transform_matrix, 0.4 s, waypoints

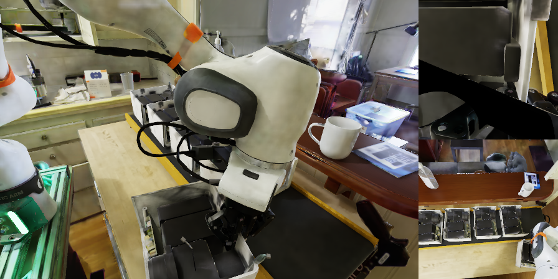R 461 -368 116, -14 2 -99, 99 -2 -14, 8. Camera 313 -607 496, 32 81 -49, 94 -35 3
matrix: 0.020 0.990 -0.138 0.461 1.000 -0.016 0.025 -0.368 0.022 -0.138 -0.990 0.116; gripper: 0.008

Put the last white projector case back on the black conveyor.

matrix: -0.366 0.918 -0.154 0.492 0.931 0.361 -0.059 -0.354 0.001 -0.165 -0.986 0.167; gripper: 0.000
